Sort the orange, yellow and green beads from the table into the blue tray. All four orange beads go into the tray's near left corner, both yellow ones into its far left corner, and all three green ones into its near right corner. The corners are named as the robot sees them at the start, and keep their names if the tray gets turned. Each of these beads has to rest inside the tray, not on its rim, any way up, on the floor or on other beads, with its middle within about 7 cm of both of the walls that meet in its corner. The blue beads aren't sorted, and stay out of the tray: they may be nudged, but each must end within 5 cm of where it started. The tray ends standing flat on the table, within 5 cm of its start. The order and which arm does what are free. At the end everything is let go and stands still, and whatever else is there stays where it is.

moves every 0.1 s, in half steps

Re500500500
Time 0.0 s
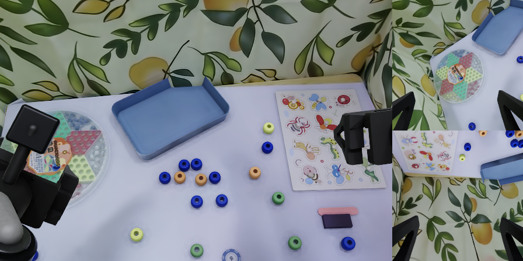C558 R562621325488582556401497483089e616620247 L444618312492560580587543476089e429581194

R501500504e500500502
R503500508498500502500e501500506
R502500512498500504500e503500510
R504498517497502506500e502500512
R508496519497502508500e502500516
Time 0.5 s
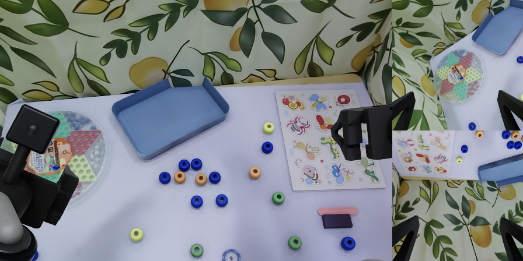C558 R561622326484583553402493482089e617619250 L444618312492560580587543476089e429581194

R509496523495504507500e504498519
R507496527495502507500e503496523
R506496529495502509500e503496525
R506498531493502509500e503494527
R504496531493502509500e504492531
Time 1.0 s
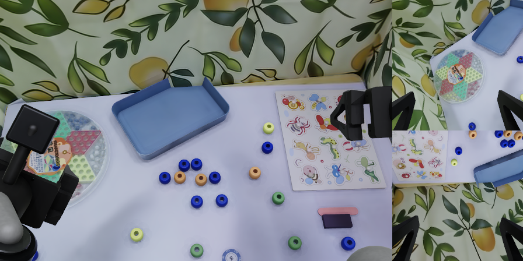C558 R562623332478586547403484484089e618619255 L444618312492560580587543476089e429581194

R502496532491502509500e504490533
R500496532491502509500e502488532
R500496534491502509500e502488532
R500498532489502509500e502486534
R498498532489502509500e502482534
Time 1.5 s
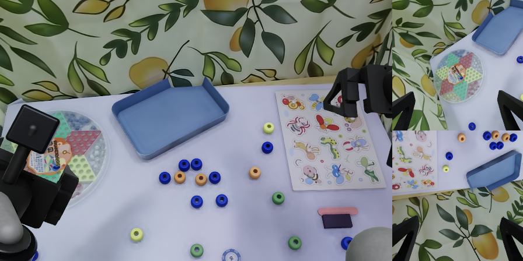C558 R560625338470588536405473486089e618616263 L444618312492560580587543476089e429581194

R496500530487502506500e500480534
R495502528485500506500e500478534
R493500525487500504500e500476534
R493500523488502502500e498474530
R490504519484500502500e498472530
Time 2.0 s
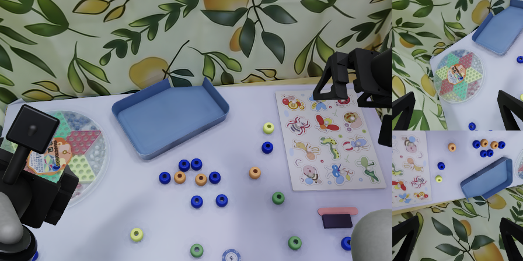C558 R557628343463591519407464490089e618610272 L444618312492560580587543476089e429581194

R490506517484500502500e496470528
R492504513486500500500e495468524
R491504509486500500500e495468522
R490510503482500498500e494466519
R490510499482500496500e494466517
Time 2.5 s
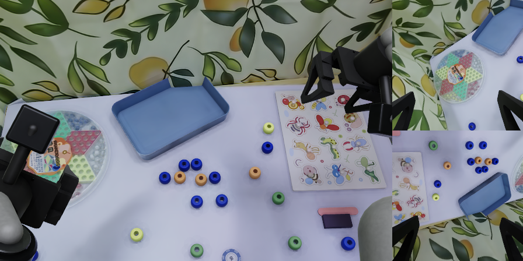C558 R553632343462593501407462495089e617602277 L444618312492560580587543476089e429581194

R493508495484500496500e494466513
R495510491487500494500e495466509
R496516487485500492500e493466507
R498516484485502492500e493466507
R500512484485502492500e494468503
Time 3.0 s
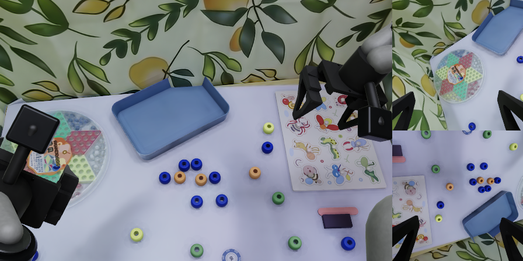C558 R551637338466593485406466501089e615595280 L444618312492560580587543476089e429581194

R503514480485500492500e492468501
R503516476487500492500e492470501
R505514476489500491500e492472497
R505514474489500491500e492472497
R509514477489502491500e493474495
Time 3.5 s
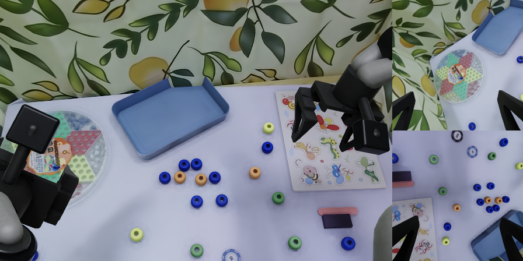C558 R551642329473592471404473504089e613588279 L444618312492560580587543476089e429581194

R511512477491502491500e495476495
R511512477491502491500e495480493
R511512479491502491500e495482493
R512512481493502491500e495484495
R512510483495502491500e495486495
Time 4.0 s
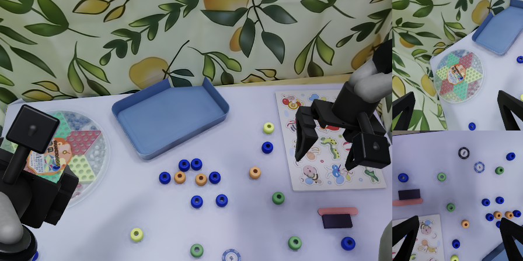C558 R553646322478590463402479508089e612583278 L444618312492560580587543476089e429581194

R510508487495502493500e497488496
R511508491497502496500e496490498
R509506495499500496500e498494498
R506502499e498498500
Re500498500
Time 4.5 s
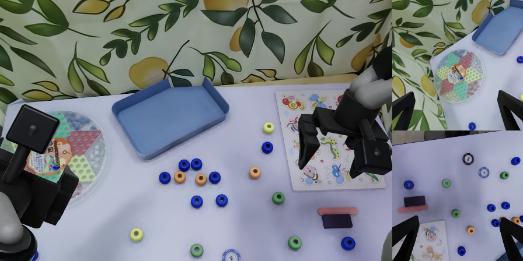C558 R554647320480589460402482509089e612581277 L444618312492560580587543476089e429581194

hold
hold
hold
R502502502
hold
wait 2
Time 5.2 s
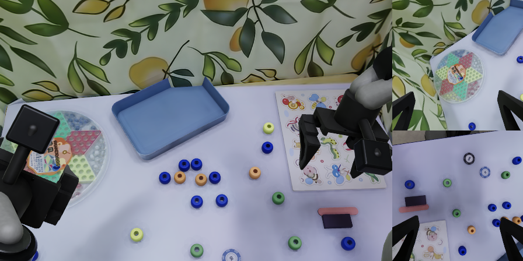C558 R555647320481590460402483509089e612581277 L444618312492560580587543476089e429581194

R483498524505508495460
R464496548509514489460
R465494538507510493465
R475522525509510493486
R483556520511516489500
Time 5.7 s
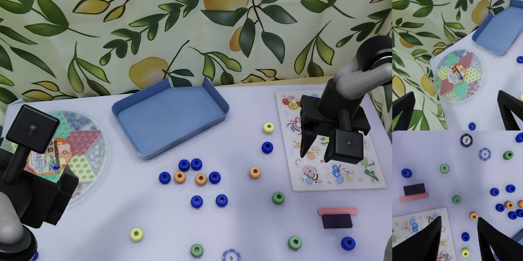C558 R550650328486594469402491518039e610583280 L444618312492560580587543476089e429581194

R478568517511518489500
R481544506505510495500e493504511
R486546502505510495500e493502507
R492554513513514492500
R489566511513518492500
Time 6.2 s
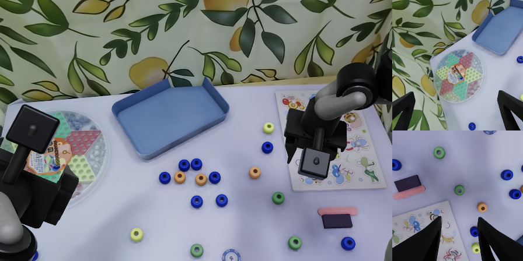C558 R548664331491597479405497530039e610585282 L444618312492560580587543476089e429581194

R488550497504512497500
R492552497506512497500
R492560503513516494500
R492576497511518491500
R491552495506510497500
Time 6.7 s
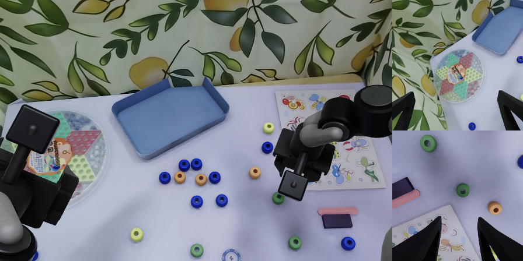C558 R548680331496599488409501541039e610590282 L444618312492560580587543476089e429581194

R490546499508510499500
R492550503510514497500
R492556497509514495500
R489546493506510497500
R488530498506508501500
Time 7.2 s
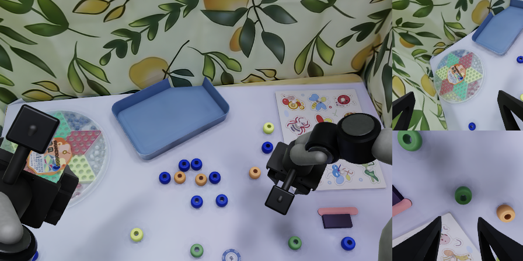C558 R548691332500600496414502550039e610596284 L444618312492560580587543476089e429581194

R492524499504506501500
R494522497
R492520497502504500500
R494518501
R496516499502504500500
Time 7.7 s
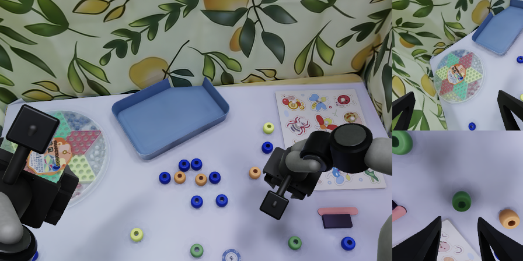C558 R547695332500600498415501553039e609599284 L444618312492560580587543476089e429581194

R496514499
R496514499504504502500
R496516499
R496512498
R496506499
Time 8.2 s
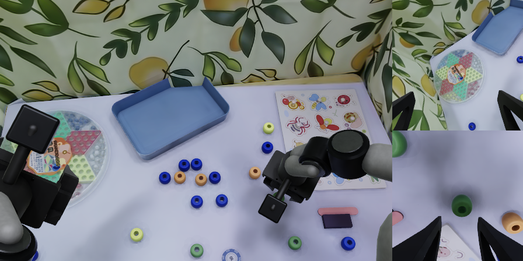C558 R547698331500600499416500554039e609600284 L444618312492560580587543476089e429581194

R496502501
hold
hold
hold
hold
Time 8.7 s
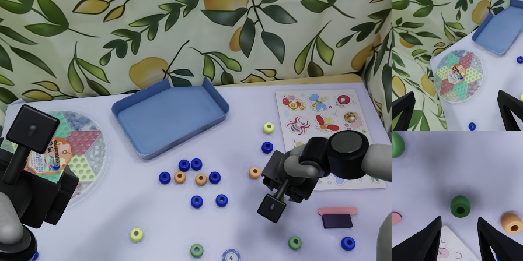C558 R547698332500600500416500554039e609600285 L444618312492560580587543476089e429581194

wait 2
R500504500
R498510500
R498512500
R496512498
R498512498
R498512498
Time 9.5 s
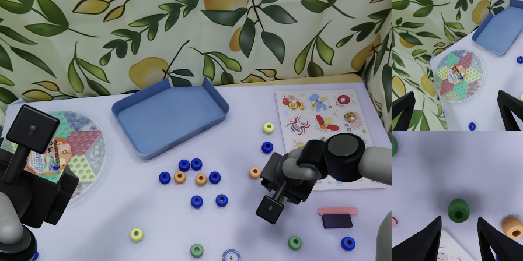C558 R547701332500600500416500554039e609602285 L444618312492560580587543476089e429581194

R498512498
R498512498
R501514496
R501514496
R501514496
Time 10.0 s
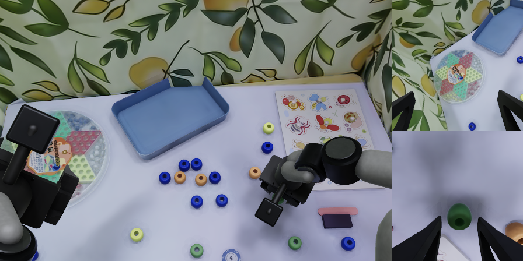C558 R547704332500600500416500554039e608604286 L444618312492560580587543476089e429581194

R498514498
R498512498
R498512498
R500508498
R500506498
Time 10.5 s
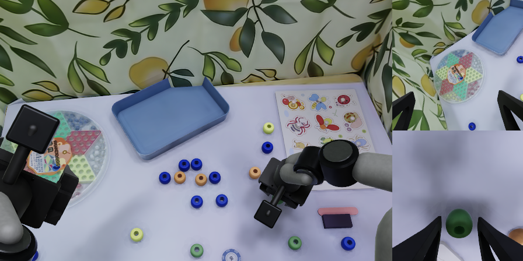C558 R547707332500600500416500554039e608606286 L444618312492560580587543476089e429581194

hold
R498502498500500498478
R498500498500500498478
R499500496498500500489
R501500496498500500492
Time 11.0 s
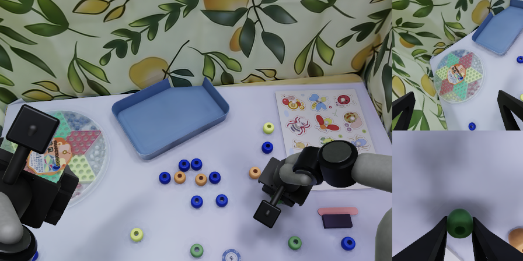C558 R547707332500600501416500555026e608606286 L444618312492560580587543476089e429581194

R498500498498500500492
R500500498500500500492
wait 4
R500470498
R500442498
R491418525504508501474
R483412552508514499490
R467436566508516501490
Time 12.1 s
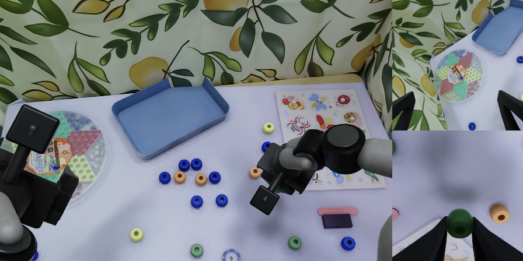C558 R543693336499600502419499559026e608600286 L444618312492560580587543476089e429581194

R459466567506512501490
R456488559504510502490
R456492559504512502490
R456494565506512503490
R454496563504512502490
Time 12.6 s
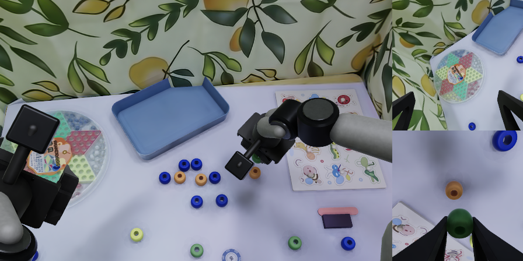C558 R533690351499600506425495566026e601607295 L444618312492560580587543476089e429581194

R454498561504512502490
R454498563506512503490
R454498561506510503490
R454496563504510502490
R456496565504512502490
